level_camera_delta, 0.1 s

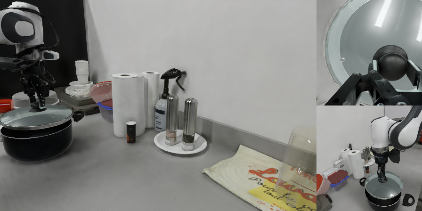R -444 250 764, -2 100 -1, -89 -1 45, 47. Camera 441, 1 30 95, 100 -3 0

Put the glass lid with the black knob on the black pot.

R491495509498500501460
